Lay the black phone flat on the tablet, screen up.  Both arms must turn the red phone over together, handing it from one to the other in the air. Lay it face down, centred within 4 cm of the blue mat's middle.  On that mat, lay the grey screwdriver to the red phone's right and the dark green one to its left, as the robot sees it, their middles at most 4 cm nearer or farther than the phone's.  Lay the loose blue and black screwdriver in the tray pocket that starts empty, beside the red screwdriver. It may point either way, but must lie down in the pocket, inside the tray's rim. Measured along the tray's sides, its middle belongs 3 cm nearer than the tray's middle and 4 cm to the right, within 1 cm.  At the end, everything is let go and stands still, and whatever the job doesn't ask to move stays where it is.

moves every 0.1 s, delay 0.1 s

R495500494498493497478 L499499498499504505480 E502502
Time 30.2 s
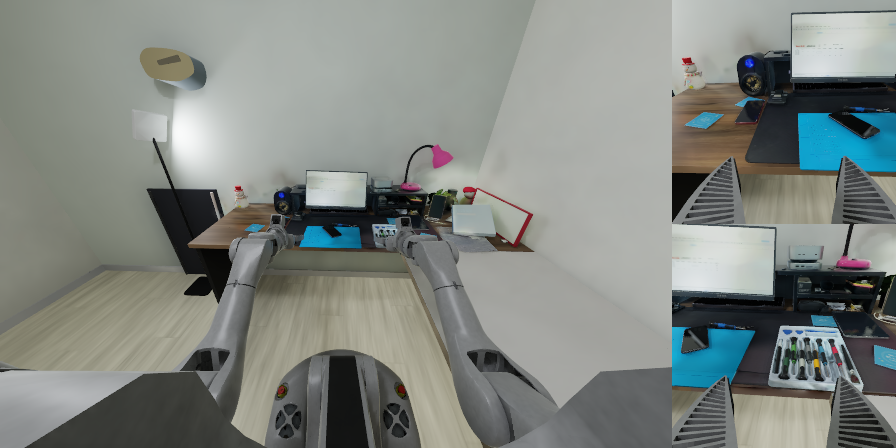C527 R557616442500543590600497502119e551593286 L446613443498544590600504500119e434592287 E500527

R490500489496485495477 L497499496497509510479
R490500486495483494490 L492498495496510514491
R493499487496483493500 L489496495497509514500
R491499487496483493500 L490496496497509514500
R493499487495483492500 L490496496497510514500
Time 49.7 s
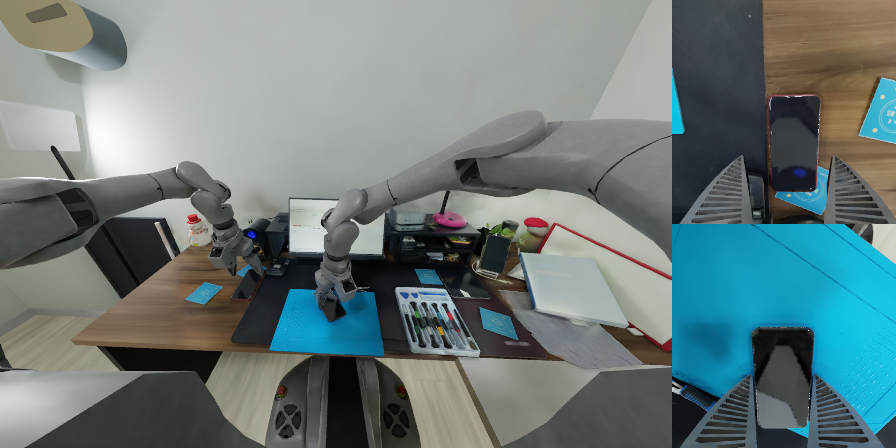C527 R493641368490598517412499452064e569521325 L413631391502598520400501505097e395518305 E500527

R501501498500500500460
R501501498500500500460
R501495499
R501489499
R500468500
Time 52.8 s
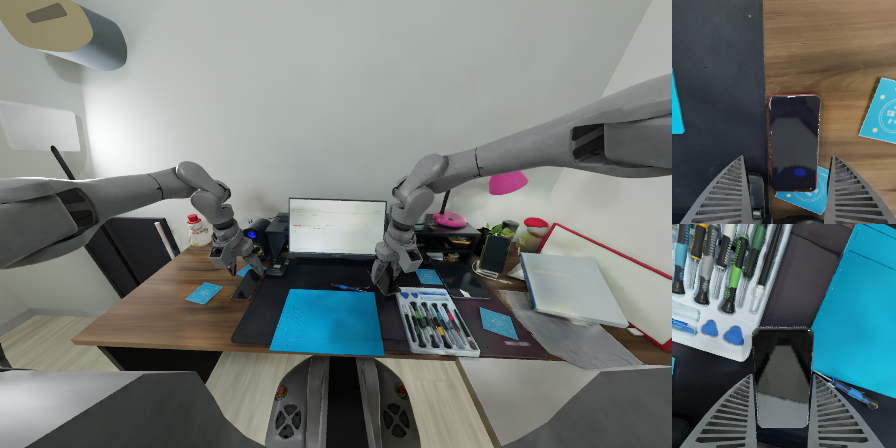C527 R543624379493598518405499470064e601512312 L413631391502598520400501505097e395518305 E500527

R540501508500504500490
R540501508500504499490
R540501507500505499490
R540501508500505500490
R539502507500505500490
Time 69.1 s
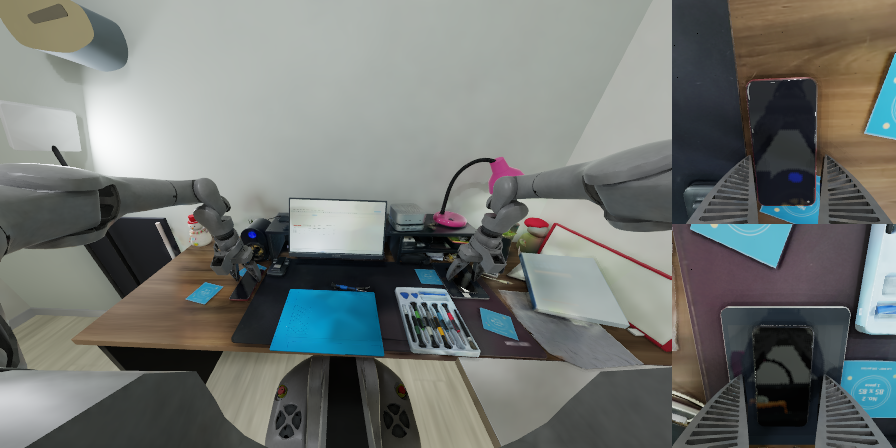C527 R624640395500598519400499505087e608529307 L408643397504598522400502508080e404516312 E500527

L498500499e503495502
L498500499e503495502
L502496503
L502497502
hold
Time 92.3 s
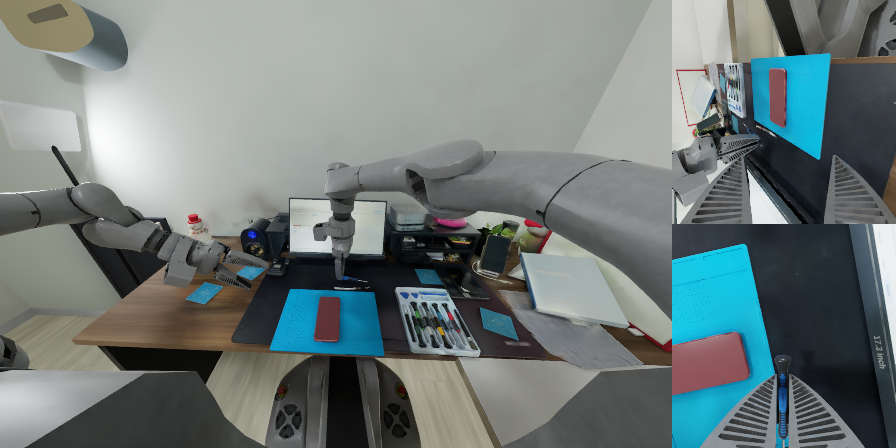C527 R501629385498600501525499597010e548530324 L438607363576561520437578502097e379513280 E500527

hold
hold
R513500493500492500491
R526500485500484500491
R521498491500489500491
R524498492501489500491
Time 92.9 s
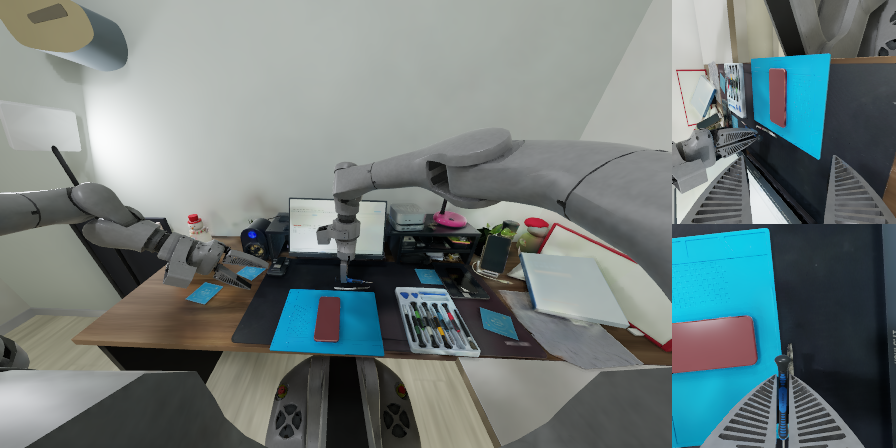C527 R506629382498600501513500599010e558526326 L438607363576561520437578502097e379513280 E500527

R529500486501484500491
R523500491500489500491
R522499492500488500491
R528500486501483499491
R520499489500489500491
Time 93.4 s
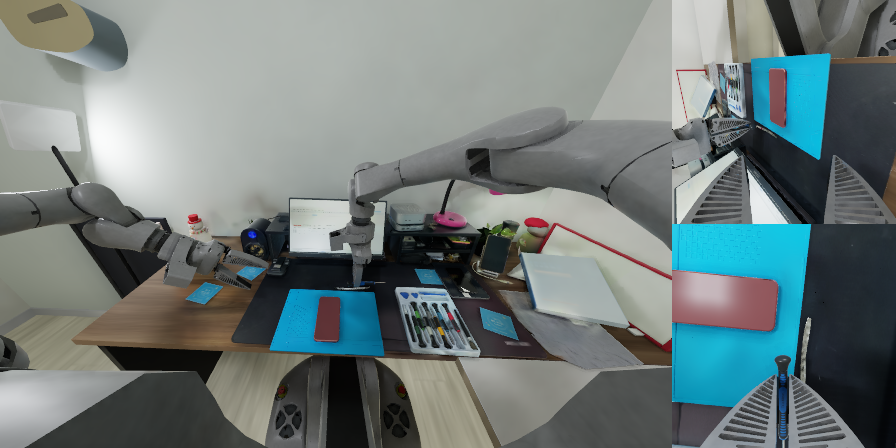C527 R517629376498600501490499600010e573520324 L438607363576561520437578502097e379513280 E500527

R520498490500489500491
R529501485500484500491
R520500488500488500491
R520498489500488500491
R528500485500483500491e531495485
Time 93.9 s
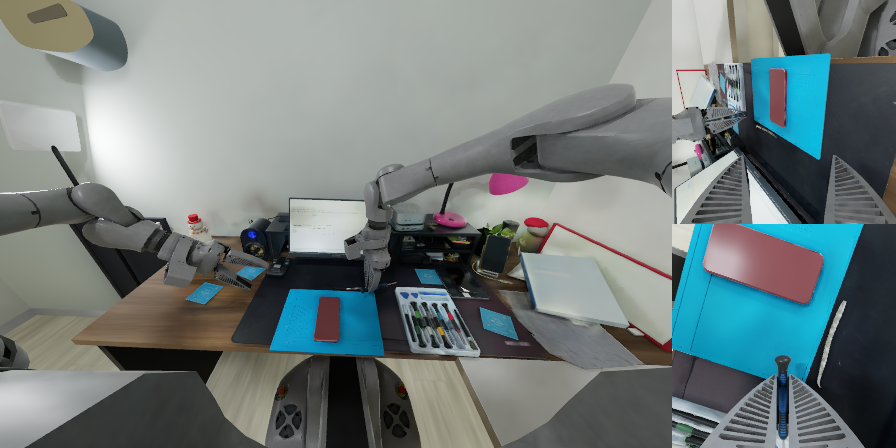C527 R528628370498600501469498595010e587515320 L438607363576561520437578502097e379513280 E500527

R520500488499489500491e524498489
R520501486499489500491
R528501483500484500491
R520500487500489501491
R519499488500489501491
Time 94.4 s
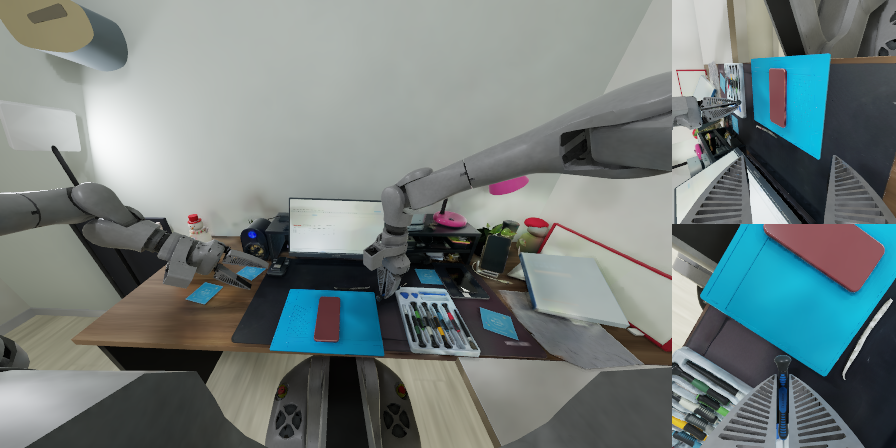C527 R540629363498600500448498585010e599512313 L438607363576561520437578502097e379513280 E500527

R528501484500483500491
R520500487499488500491
R519499487499489500491
R528501483500484499491
R520501486499489500491
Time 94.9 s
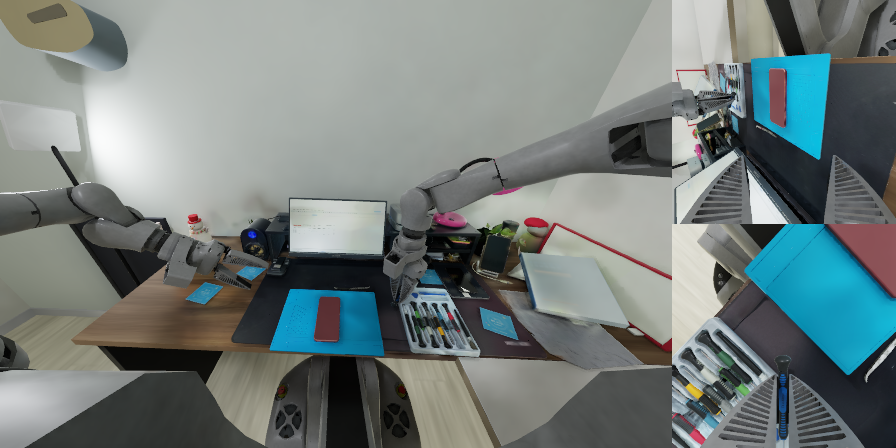C527 R551629357498600500430498571010e608510306 L438607363576561520437578502097e379513280 E500527

R518499487499488501491
R528501484500483500491
R520501486500489500491
R519500487500489500491
R527502483500484499491e514497480
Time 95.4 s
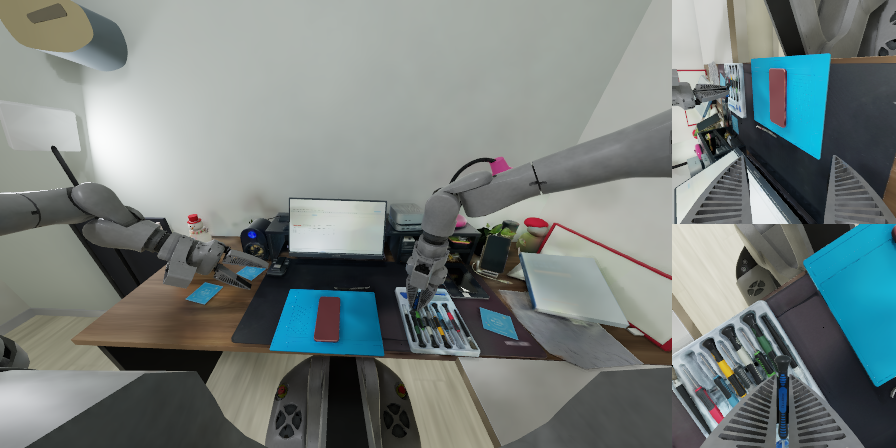C527 R562629352498600500416498555010e616510297 L438607363576561520437578502097e379513280 E500527

R519501486499489500491e509497486
R518499488499488501491
R528501484500483500491
R520501487500489500491
R517500488499490500491
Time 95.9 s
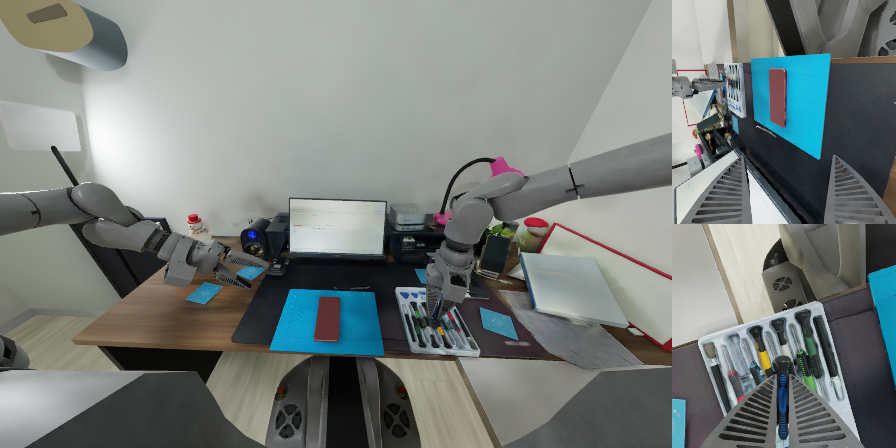C527 R574629345498600499406499533010e622510288 L438607363576561520437578502097e379513280 E500527

R522502485499486500491
R521501486499488500491
R517500488500491500491
R516501489500491500491e507511485
R513501489499492500491e506511488
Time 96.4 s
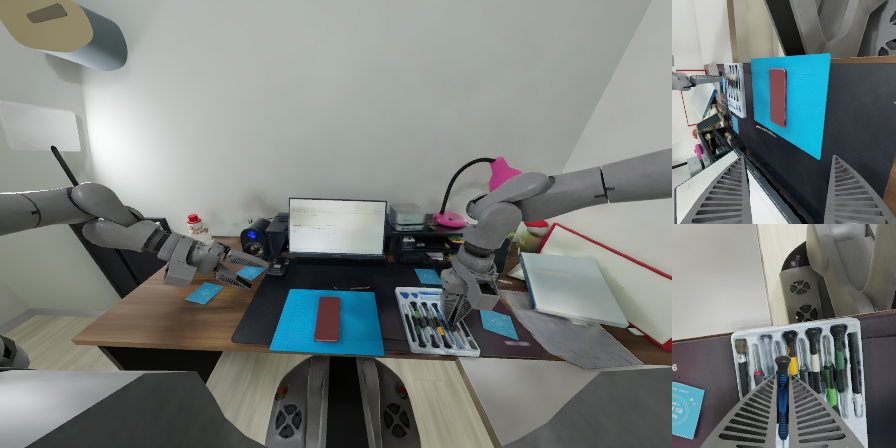C527 R583629340499600499401499515010e626512281 L438607363576561520437578502097e379513280 E500527

R510501492499494500491
R510502493499495500491
R508501495500496500491
R508501495500497499491
R505504495
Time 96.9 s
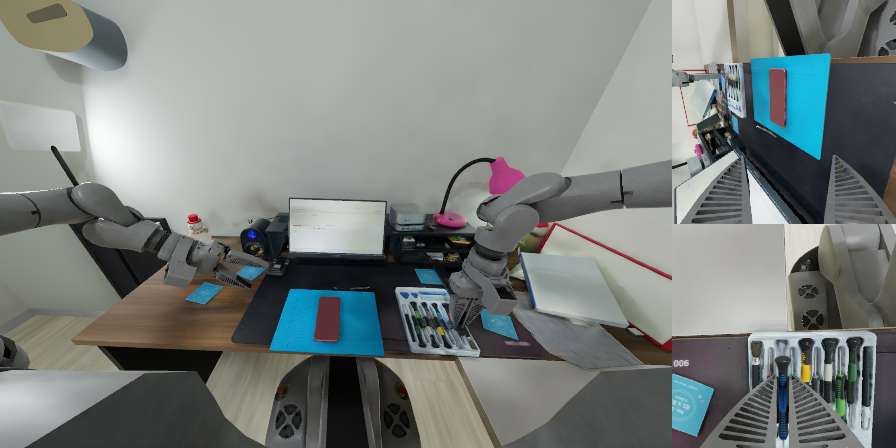C527 R587629338498600499400498506010e628515277 L438607363576561520437578502097e379513280 E500527

R503507496
R502509495
R502508496
R502505497
R502503498
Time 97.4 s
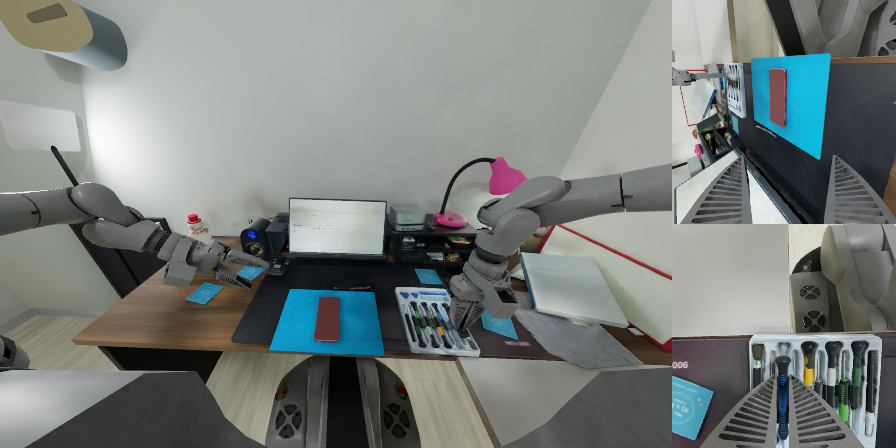C527 R587631337499600499400499505010e628515277 L438607363576561520437578502097e379513280 E500527

R502502498
R502502498
R502502498
R502502498
R501502498
R501501499
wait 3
R500507499
R500513499499499501491
R499514499
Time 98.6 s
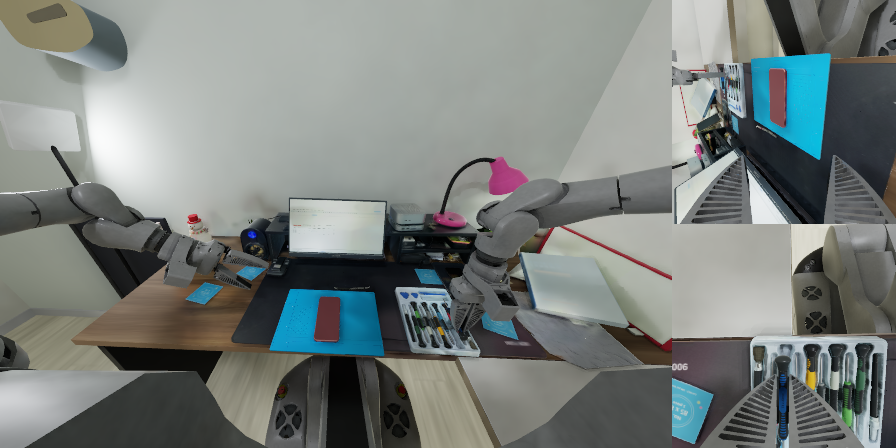C527 R588634337499600498400499505010e628516278 L438607363576561520437578502097e379513280 E500527

R499510499
R498505501
R498504503
R499504503
R499505503
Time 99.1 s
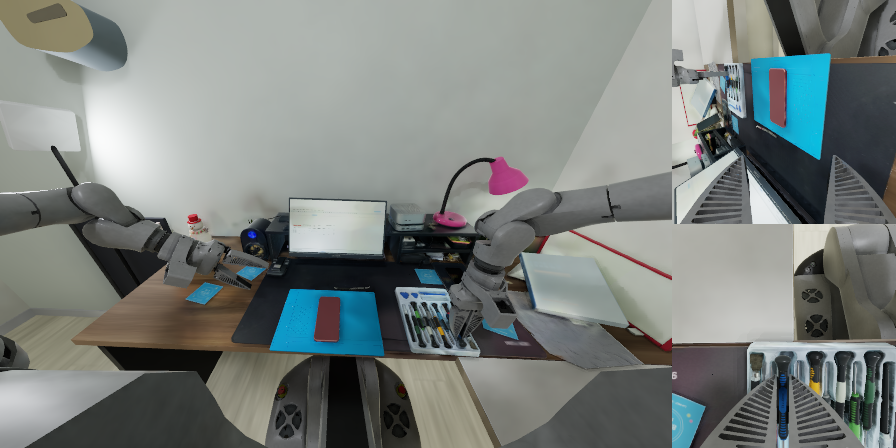C527 R588638336498600497400499504010e627517279 L438607363576561520437578502097e379513280 E500527

R498503504
R498502504
R499503504
R499502503
R499501503
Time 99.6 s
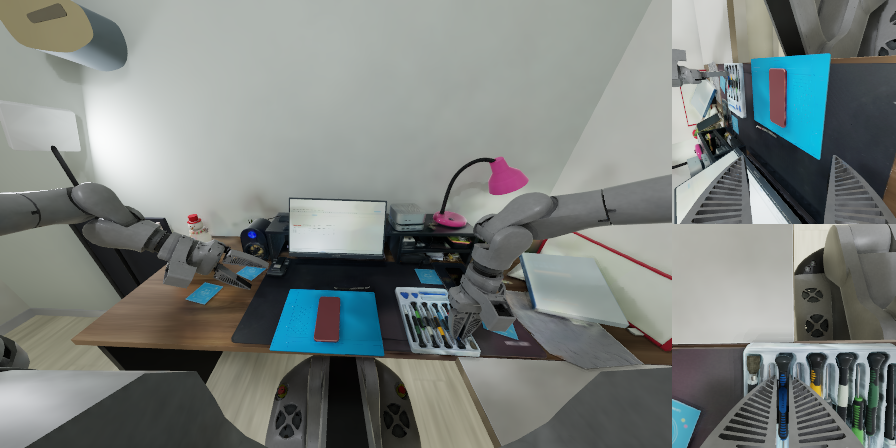C527 R588640336498600497400498504010e627518279 L438607363576561520437578502097e379513280 E500527

R499500503501500500514
R499500503501500500509
R499500503501500500508
R500500500500500500500
hold
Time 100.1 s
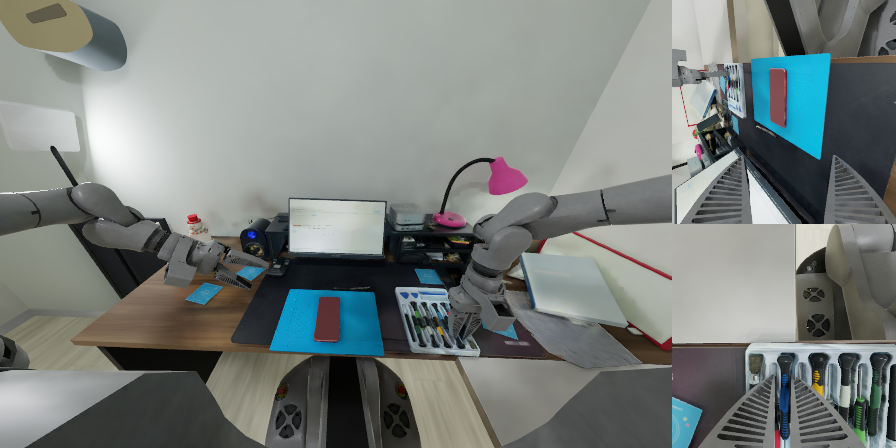C527 R588640336499600497400499504015e627518279 L438607363576561520437578502097e379513280 E500527

R500495500
R501490499
R500492499
R498496500
R498498499
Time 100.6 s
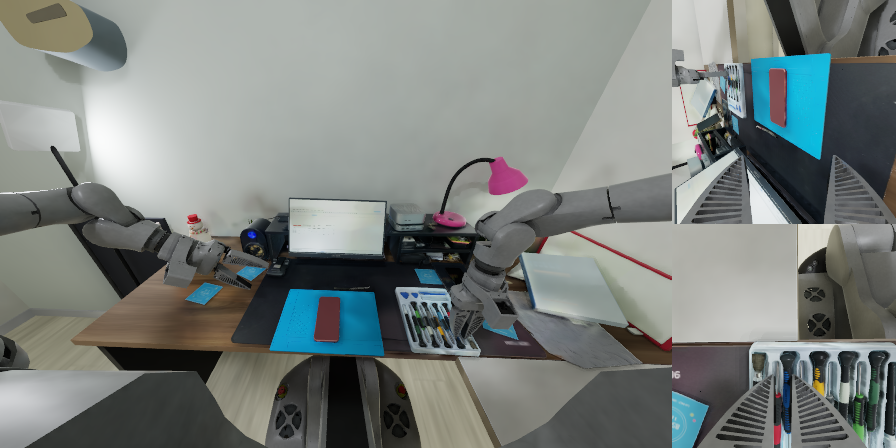C527 R589638336499600498400500504017e627517278 L438607363576561520437578502097e379513280 E500527

R498498499
R498498499
R498499498
hold
hold
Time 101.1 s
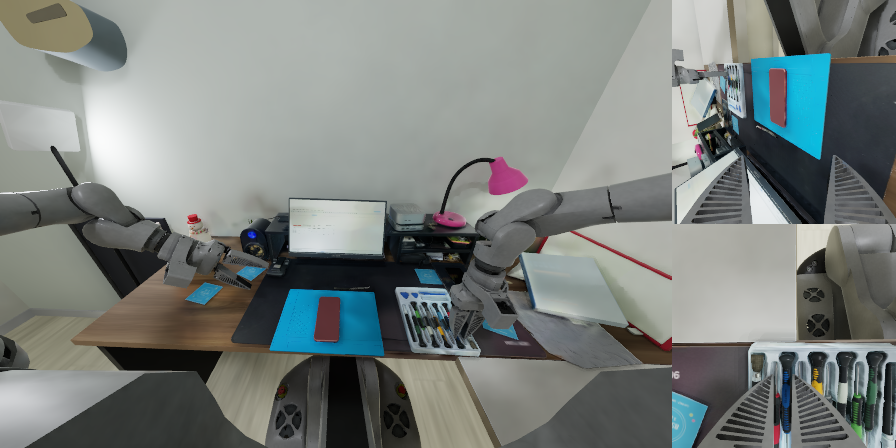C527 R589638336499600498400499504017e627517278 L438607363576561520437578502097e379513280 E500527

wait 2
R500492500
R500485500
R493479512
R487477522
R485484532
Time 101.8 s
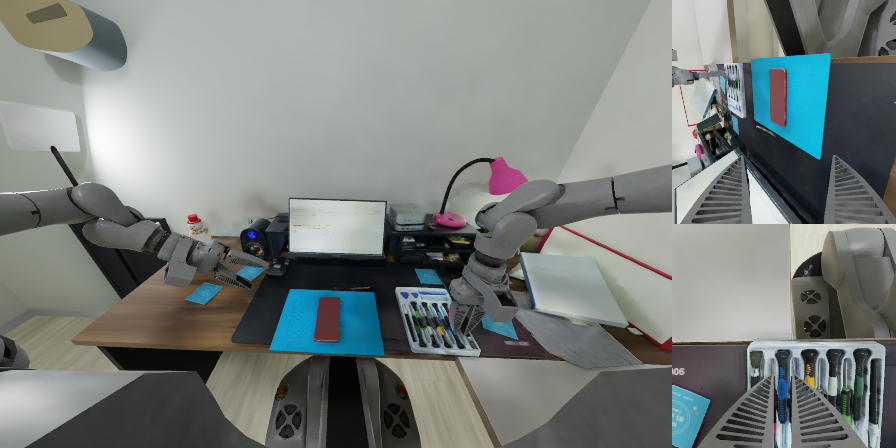C527 R586632337498600497400498504017e627515280 L438607363576561520437578502097e379513280 E500527

R484495530
R485500525
R487501522
R489502520501500500500
R490502517e492503513
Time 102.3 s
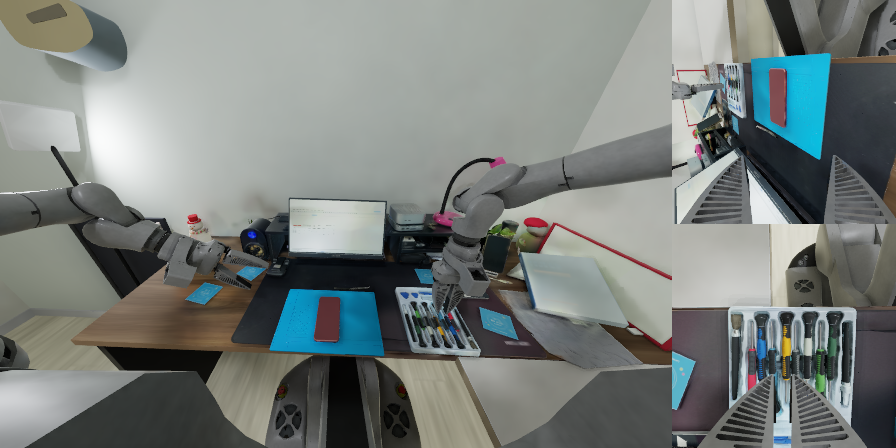C527 R579629350499600497400499504017e620510292 L438607363576561520437578502097e379513280 E500527

R491501514
R493502510
R494501509
R494500509
R495500507
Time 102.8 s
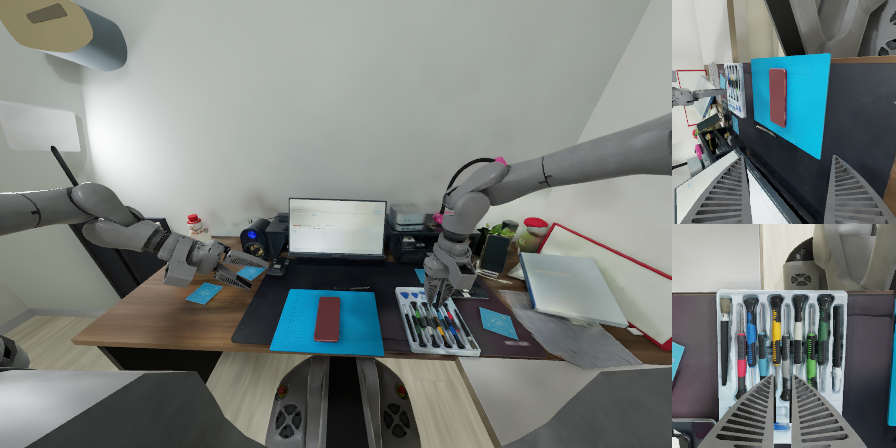C527 R576629355499600498400499504017e617510297 L438607363576561520437578502097e379513280 E500527

R496503503
R497506502
R498507502
R499504504
R499502504
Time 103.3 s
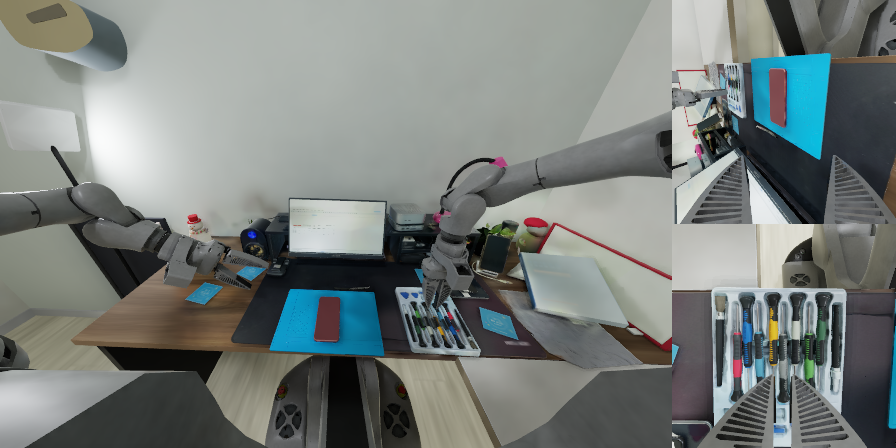C527 R576631355499600497400499504017e616511298 L438607363576561520437578502097e379513280 E500527

R499501505
R499500505
R499500504
R498500504
R499500503
hold
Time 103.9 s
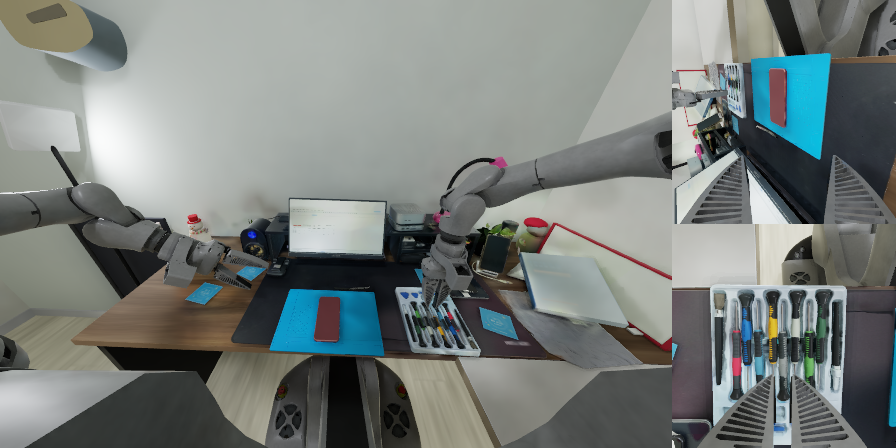C527 R575631356499600498400499504017e616512299 L438607363576561520437578502097e379513280 E500527

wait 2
R500513503501499501500
R500526505
R501524501
R501516499
R500509500
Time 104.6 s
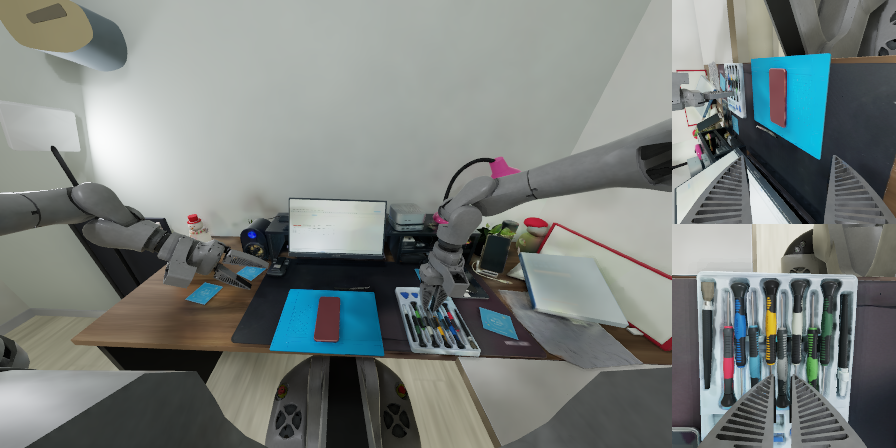C527 R575638358498600499400498503017e615515300 L438607363576561520437578502097e379513280 E500527

R500507500
R500504500
R500503500
R500501500500499500483
R500501500500499500483
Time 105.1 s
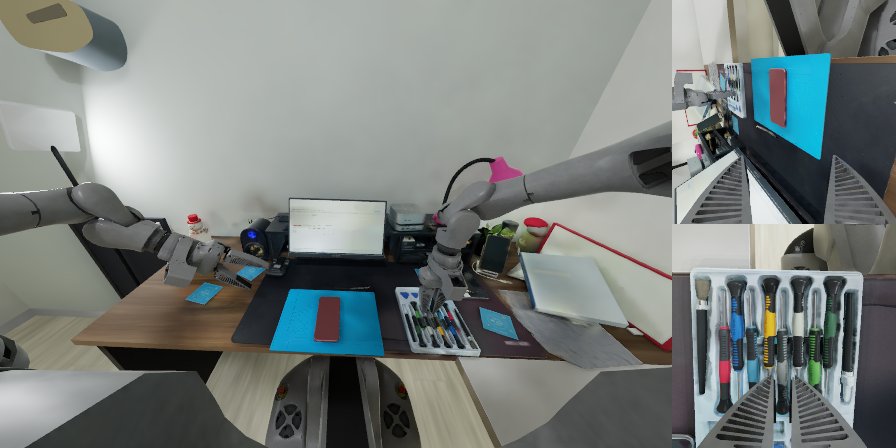C527 R575640358498600499400498503015e615516301 L438607363576561520437578502097e379513280 E500527

R501501499500500500488
R501501499500500499489
R501501499499500499489
R501495499
R501490498
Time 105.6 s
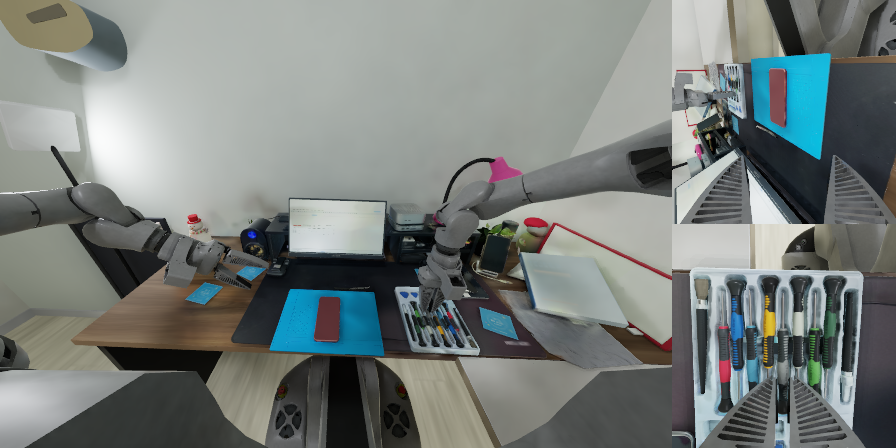C527 R575640358498600499400498502011e614515301 L438607363576561520437578502097e379513280 E500527

R501472498500500500491
R501457497500500500491
R501470498500500500491
R501489499
R502499497
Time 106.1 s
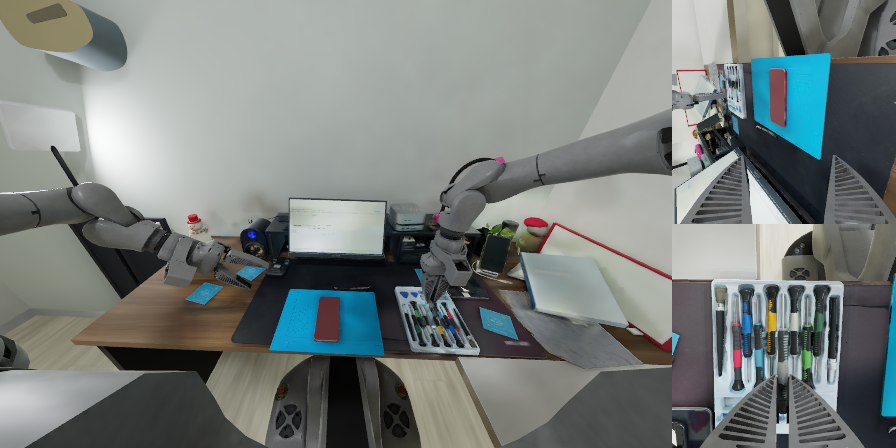C527 R575628359498600500400498502010e616510299 L438607363576561520437578502097e379513280 E500527

R502500496
R502500496
R501500496
R500500498
hold
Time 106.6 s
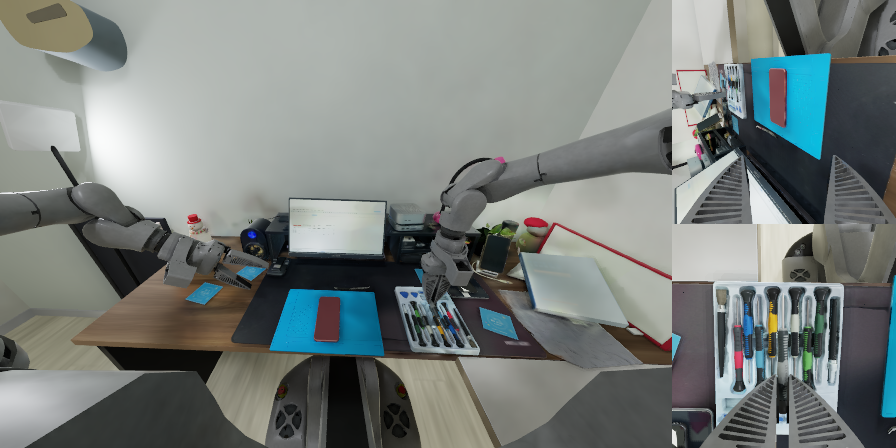C527 R575628358498600499400499502010e615510299 L438607363576561520437578502097e379513280 E500527

hold
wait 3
R486501500
R471501501
R462501503
R474501503
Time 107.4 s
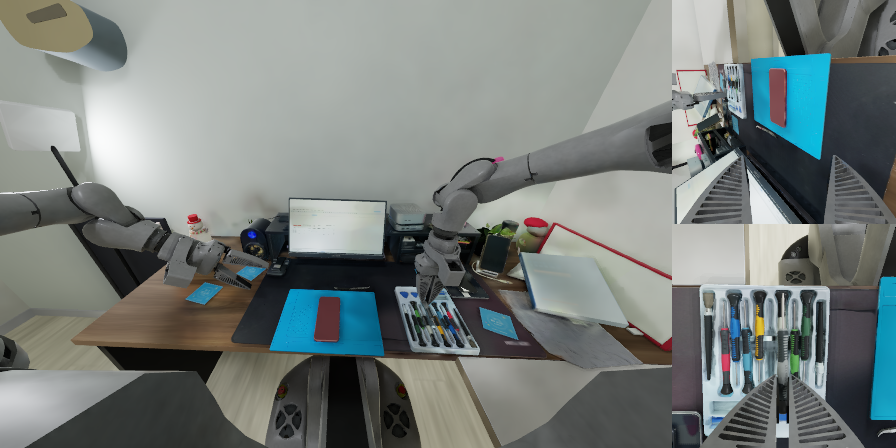C527 R569628357499600499400499503010e613509301 L438607363576561520437578502097e379513280 E500527

R474502503
R466501503
R460502503
R475502502
R475502502
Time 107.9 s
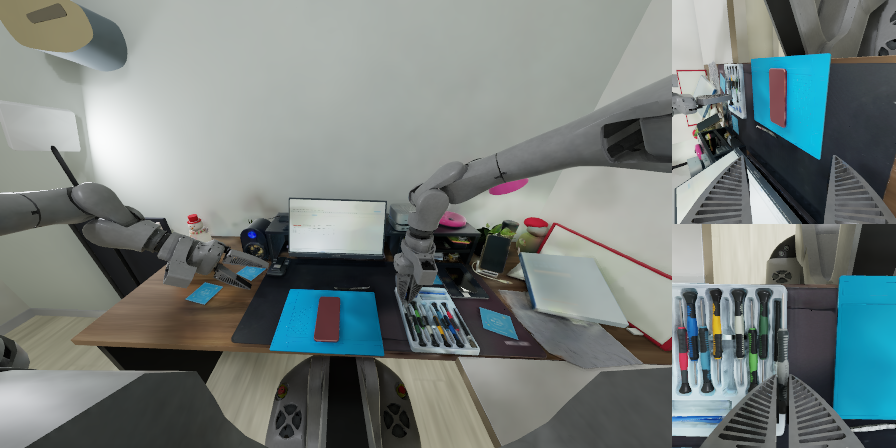C527 R554628358499600499400499502010e606509308 L438607363576561520437578502097e379513280 E500527

R466501503500501501491
R460502503e480508516
R475502503e487508511
R475503501
R467502503
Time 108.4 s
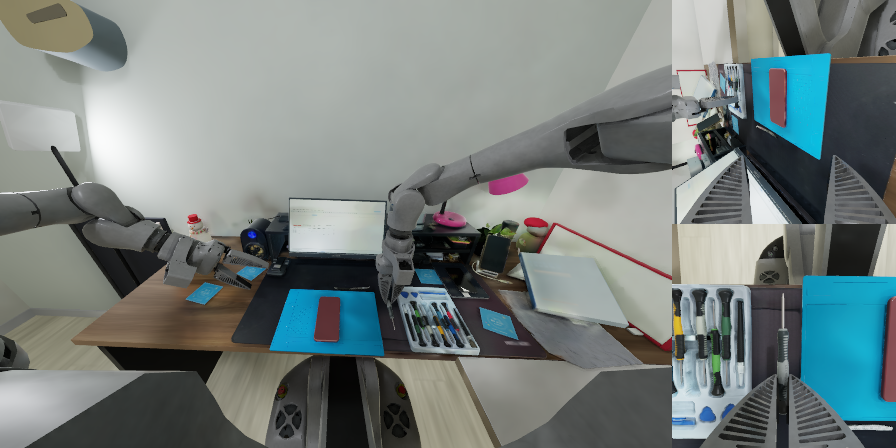C527 R539629359498600498400498503010e598510314 L438607363576561520437578502097e379513280 E500527

R461502503
R475502502
R474502502
R466502503
R463503502500501500491
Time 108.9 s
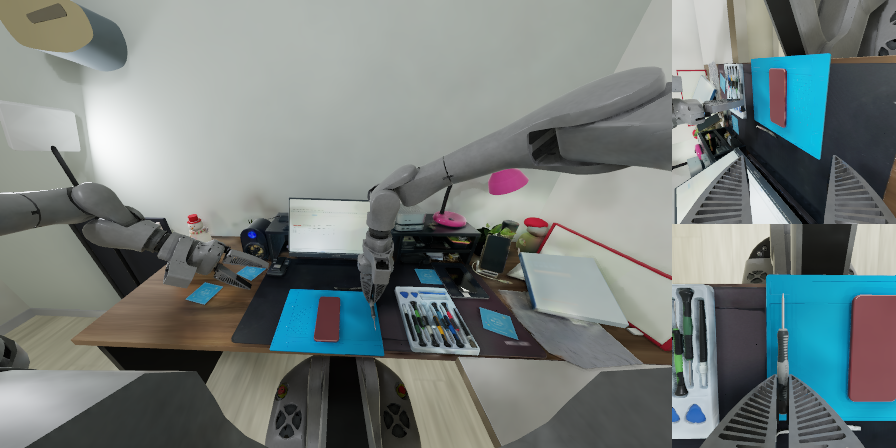C527 R526629360498600498400498503010e590511319 L438607363576561520437578502097e379513280 E500527

R475503501
R483509501
R486514502
R487516501
R489513502
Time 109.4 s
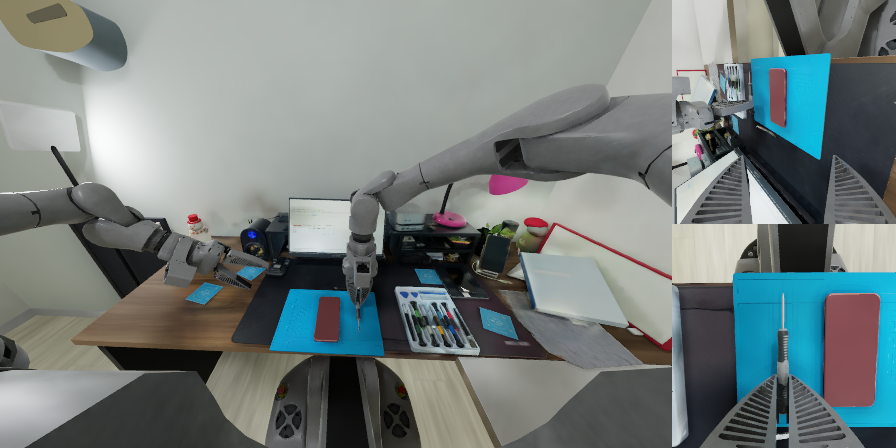C527 R517633360499600498400499504010e581515322 L438607363576561520437578502097e379513280 E500527

R491510502
R492506502
R494506502
R496506502
R497507502
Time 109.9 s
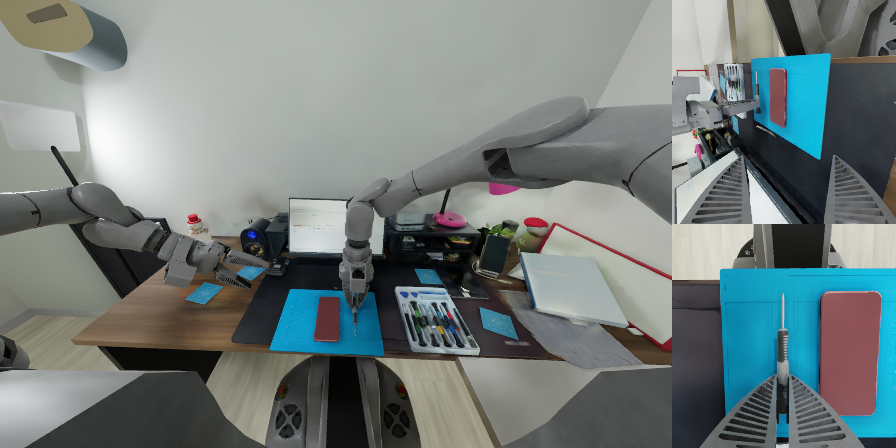C527 R514637360499600498400499504010e579517323 L438607363576561520437578502097e379513280 E500527

R498505502
R498505502
R498506502
R499505502
R499504502
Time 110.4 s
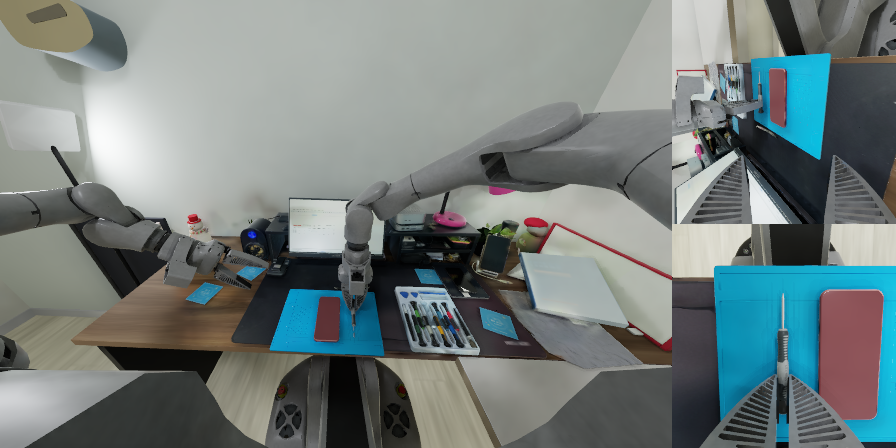C527 R514639360498600498400498504010e579519323 L438607363576561520437578502097e379513280 E500527

R500503502500500500521
R500502502500500500521
R500502500500500500518
R499502499
hold
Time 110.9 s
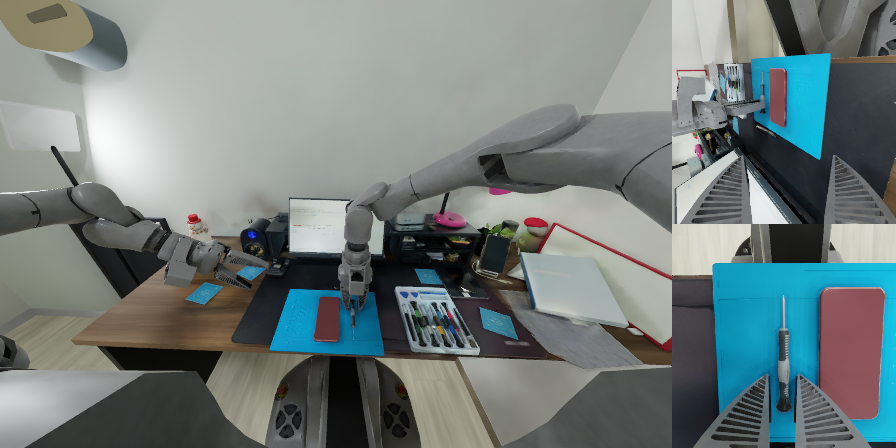C527 R514639360498600498400498504029e578519323 L438607363576561520437578502097e379513280 E500527

hold
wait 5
R500491501
R500482501
R515474493500500500487
R530471484500500500487
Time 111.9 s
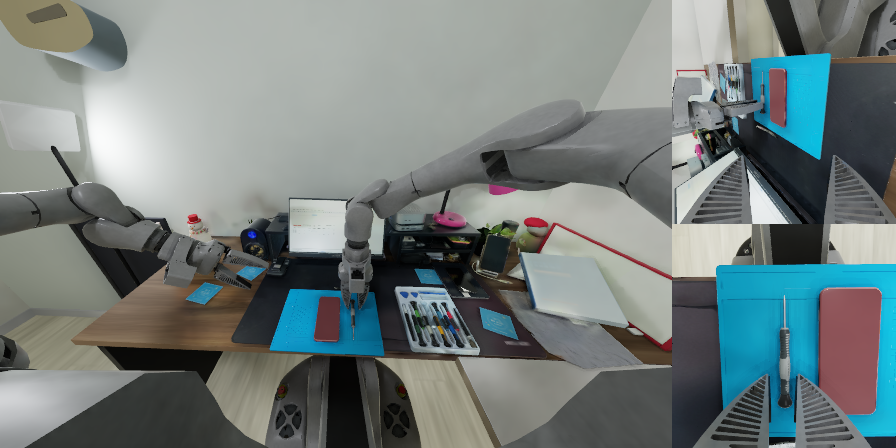C527 R515636360499600498400499504026e580517323 L438607363576561520437578502097e379513280 E500527

R539481484500501500494
R537491487
R534496487
R533497486
R533497486
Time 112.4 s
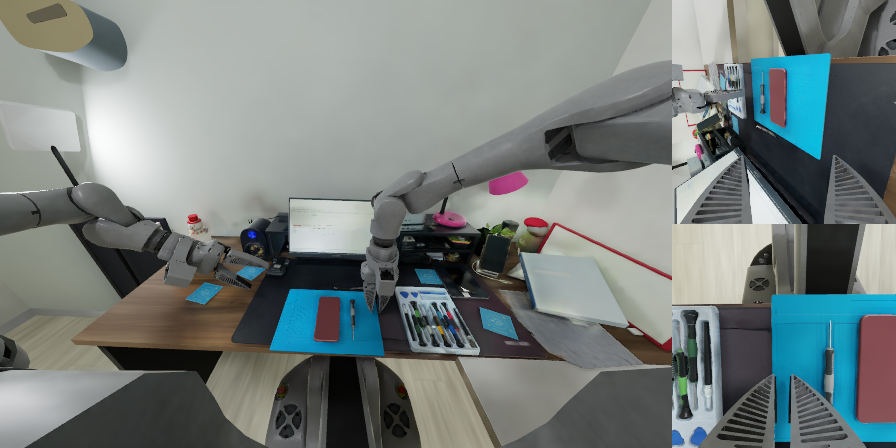C527 R532631351499600498400499504015e596510315 L438607363576561520437578502097e379513280 E500527

R532497486e531501478
R532497486e531503476
R534498483
R532498483
R518497490
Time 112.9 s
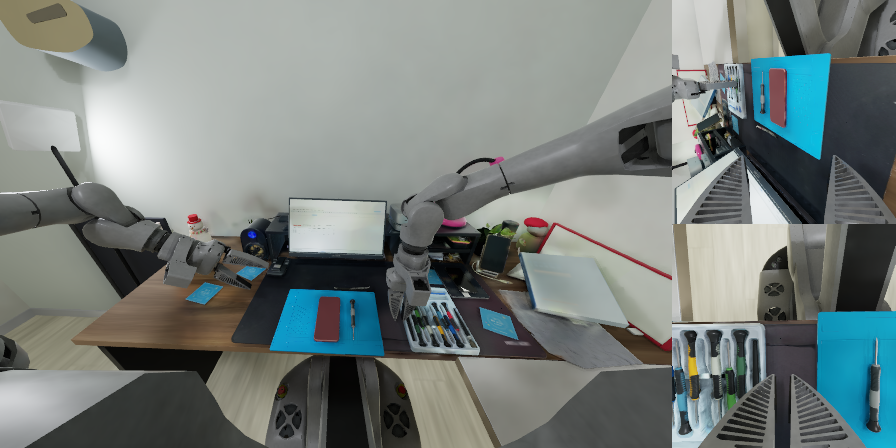C527 R548631344499600498400499505015e610510305 L438607363576561520437578502097e379513280 E500527

R515497492
R519498491
R518498490
R515498492
R512499494
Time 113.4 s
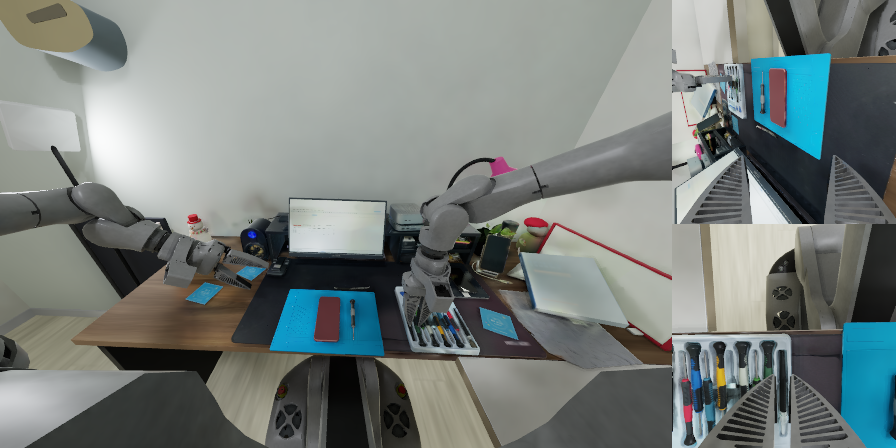C527 R557631340498600498400498505015e616510297 L438607363576561520437578502097e379513280 E500527

R510499495
R508499495
R507498495
R505498496
R503502498
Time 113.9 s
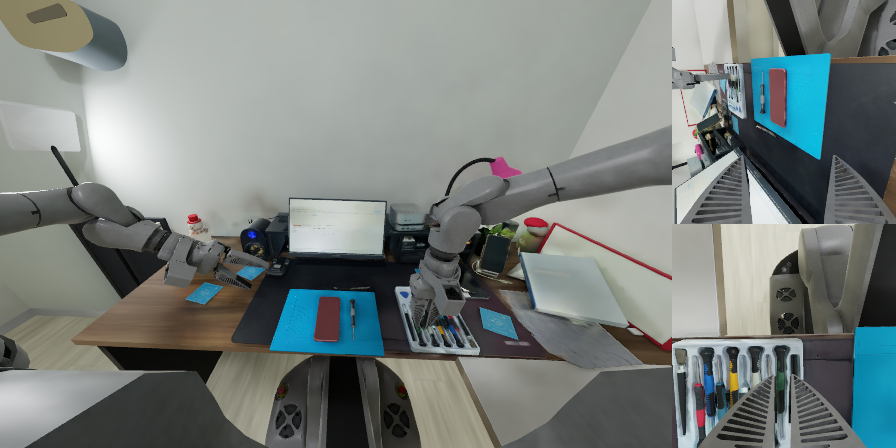C527 R560630338498600498400498505015e619511294 L438607363576561520437578502097e379513280 E500527

R501505498
R501507498
R501505498
R501502499
hold
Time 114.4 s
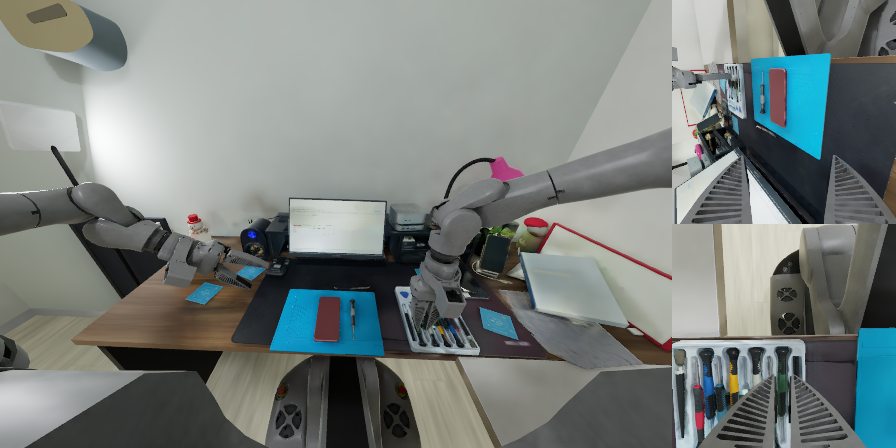C527 R561632338498600498400498504015e619512294 L438607363576561520437578502097e379513280 E500527

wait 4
R501511498500501500500
R501521498501502499500
R501520498
R499514498
R499509499
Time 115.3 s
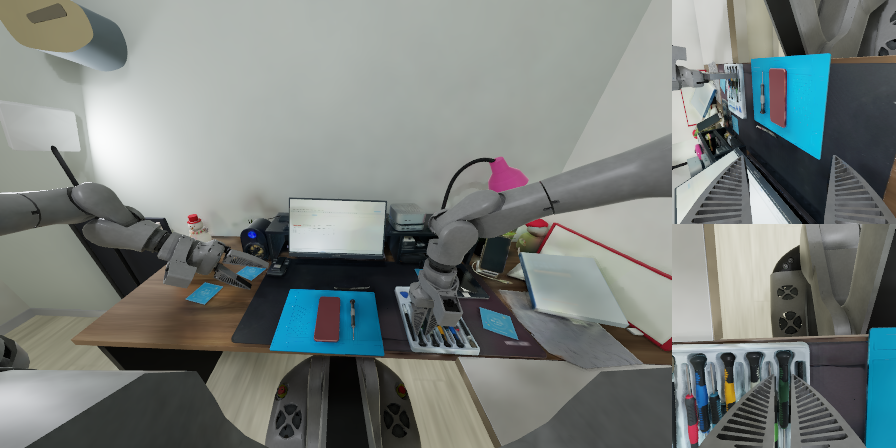C527 R561639338499600499400499506015e619514294 L438607363576561520437578502097e379513280 E500527

R500507500
R500504500
R500502501
R500501501500500500485
R500501501500500500485
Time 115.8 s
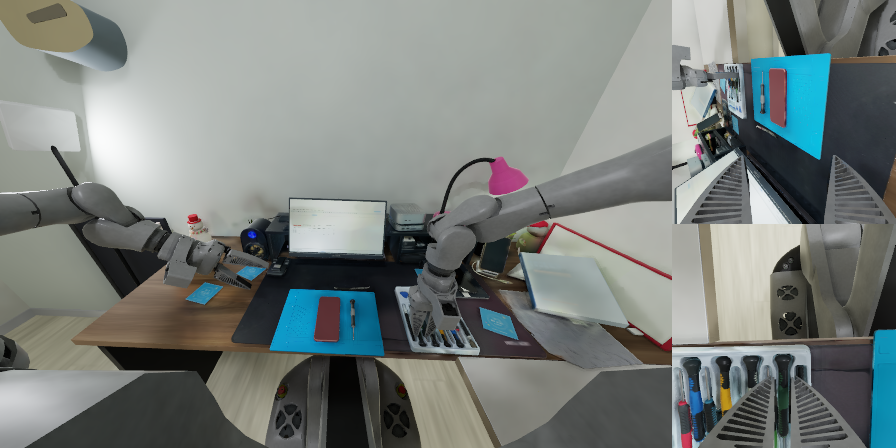C527 R561640337499600499400499506015e619515295 L438607363576561520437578502097e379513280 E500527

R500499500500500500487
R500498499499500500491
R500498499499500500491
R500498499500500500491
R499493499
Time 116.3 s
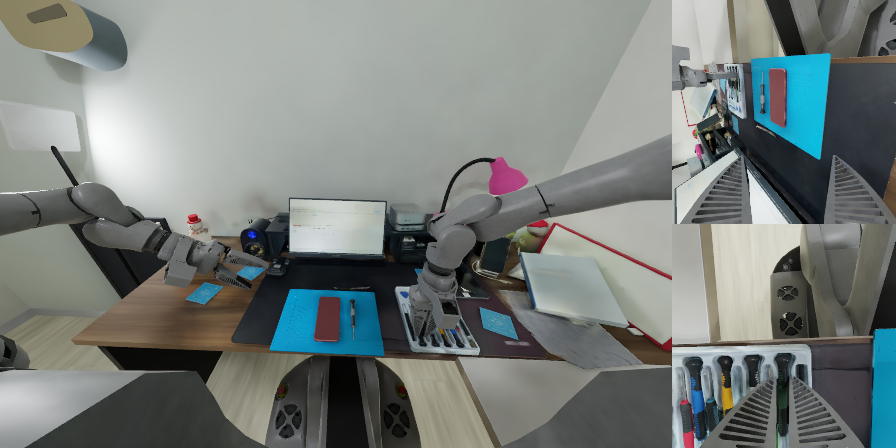C527 R561640337499600499400499507011e619514295 L438607363576561520437578502097e379513280 E500527

R500488500
R500471501
R499456500
R499468502
R498487503
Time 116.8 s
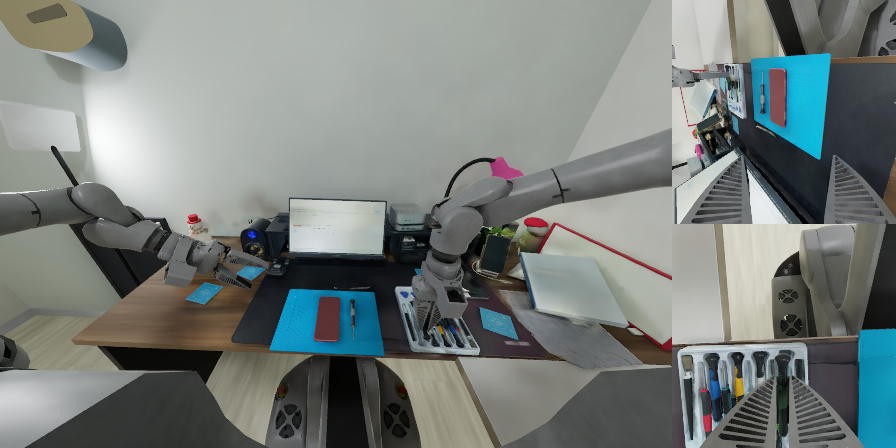C527 R562629337500600498400500507011e620511292 L438607363576561520437578502097e379513280 E500527

R498496501
R498497500
R499497500
R499497500
R499498500
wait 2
